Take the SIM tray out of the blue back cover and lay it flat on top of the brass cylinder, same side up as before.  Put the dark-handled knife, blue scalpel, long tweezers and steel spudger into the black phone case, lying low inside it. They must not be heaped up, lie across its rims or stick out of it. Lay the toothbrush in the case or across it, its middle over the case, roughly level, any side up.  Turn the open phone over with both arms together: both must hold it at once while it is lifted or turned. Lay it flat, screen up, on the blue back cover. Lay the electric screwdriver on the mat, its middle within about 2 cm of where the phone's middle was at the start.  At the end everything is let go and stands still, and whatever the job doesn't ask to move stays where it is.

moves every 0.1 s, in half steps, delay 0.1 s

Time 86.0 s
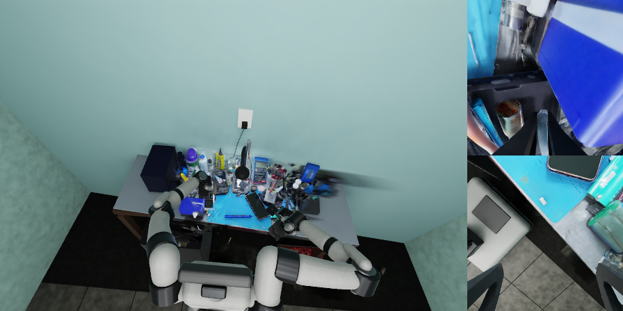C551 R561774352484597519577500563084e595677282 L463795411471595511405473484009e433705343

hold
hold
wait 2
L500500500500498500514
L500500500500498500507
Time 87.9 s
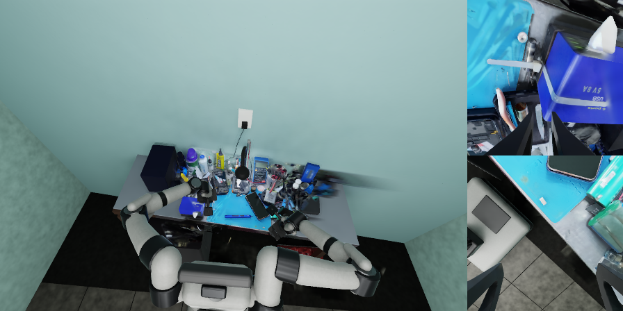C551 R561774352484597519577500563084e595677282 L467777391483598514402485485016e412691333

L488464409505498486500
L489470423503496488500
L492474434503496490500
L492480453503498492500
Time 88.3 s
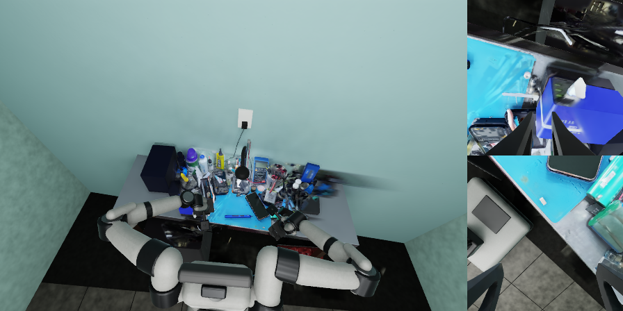C551 R561774352484597519577500563084e595677282 L467771373493599516401496484016e402682322

L495484462501498494500
L493490485
L495494494
L496498498
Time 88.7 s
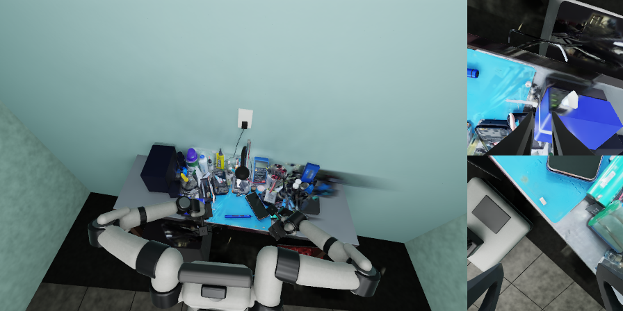C551 R561774352484597519577500563084e595677282 L466769366497599516401499483016e399679317

hold
hold
hold
hold
hold
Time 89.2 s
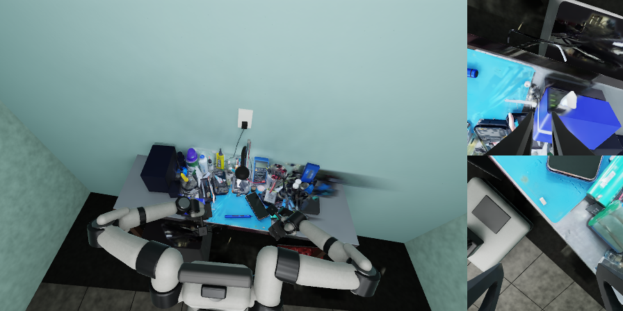C551 R561774352484597519577500563084e595677282 L466769366497599516401500483016e398679316

hold
hold
hold
hold
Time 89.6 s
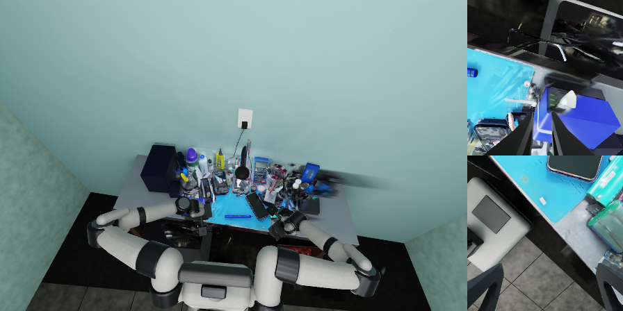C551 R561774352484597519577500563084e595677282 L466769366497599516402500483016e398678316

hold
hold
hold
hold
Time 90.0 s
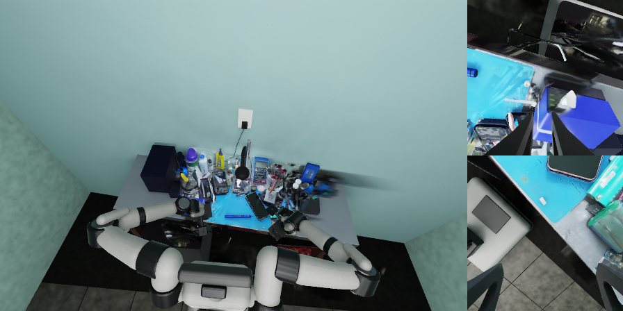C551 R561774352484597519577500563084e595677282 L466769366497599516402500483016e398678316

hold
hold
hold
hold
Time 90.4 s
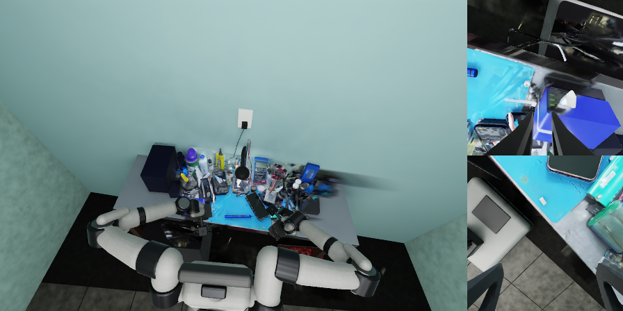C551 R561774352484597519577500563084e595677282 L466769366497599516402500483016e398678316

done
